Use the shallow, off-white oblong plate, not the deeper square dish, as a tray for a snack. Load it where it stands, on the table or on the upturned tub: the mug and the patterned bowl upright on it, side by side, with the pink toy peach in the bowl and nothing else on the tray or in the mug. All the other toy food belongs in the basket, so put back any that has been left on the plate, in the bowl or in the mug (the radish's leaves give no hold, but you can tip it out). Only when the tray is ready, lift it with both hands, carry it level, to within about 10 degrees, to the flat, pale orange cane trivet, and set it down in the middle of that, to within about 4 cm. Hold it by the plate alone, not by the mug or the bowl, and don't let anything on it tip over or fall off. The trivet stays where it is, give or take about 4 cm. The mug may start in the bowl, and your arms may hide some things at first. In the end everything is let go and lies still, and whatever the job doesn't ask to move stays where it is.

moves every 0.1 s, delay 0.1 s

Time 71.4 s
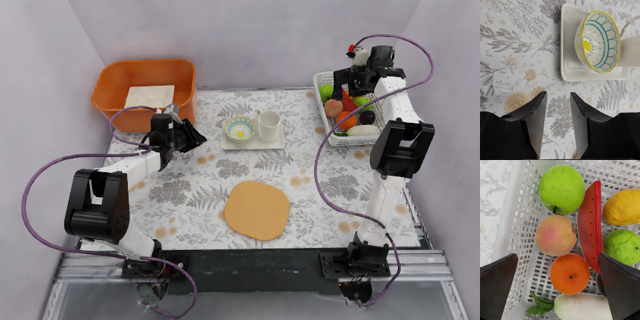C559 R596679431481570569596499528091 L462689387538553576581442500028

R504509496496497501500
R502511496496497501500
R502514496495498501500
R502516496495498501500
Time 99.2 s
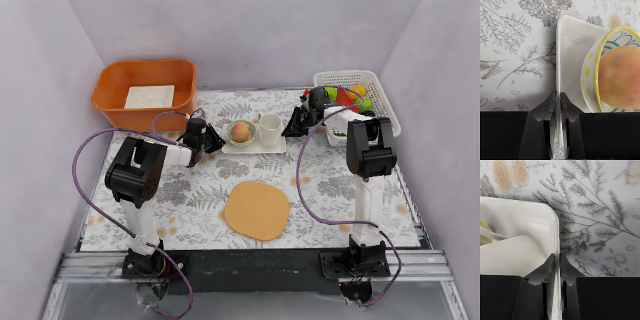C559 R540710406445575538579561495004 L479708398535556575582444504005

R499452509511501501497 L498457509512498498496
R499454510512501501497 L498459511512498498496
R500456511511501501497 L498461511512498498496
R500456511512501501497 L498460511512498498496
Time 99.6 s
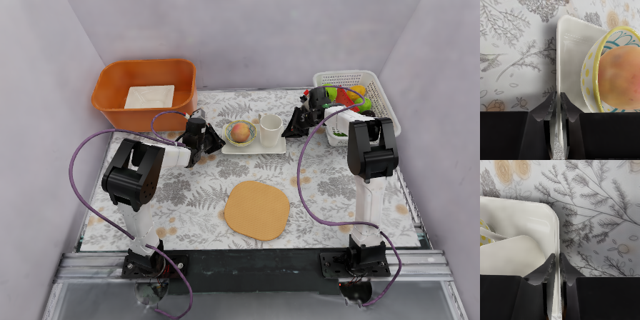C559 R540709406445575538579561495004 L479707397535556575583444504005

R499455511512501501497 L498460512512498498496
R499457511512501501497 L498462512512498498496
R499463510510501501497 L498468511511499498496
R499475508507500501497 L499479509508499498496
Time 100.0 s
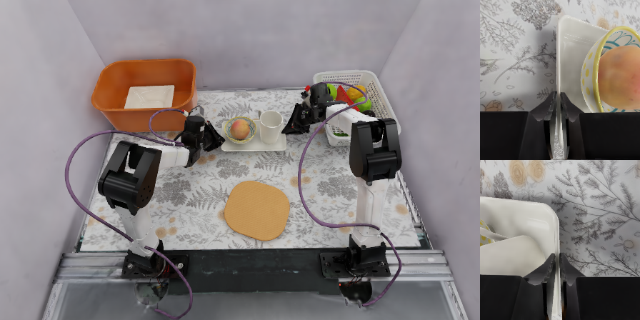C559 R540700407446572544580561499004 L479699399535550579582443500005

R499488505504500502497 L499490507505499498496
R498497504 L500498503
R497500503 L500500502
R497500502 L501501502
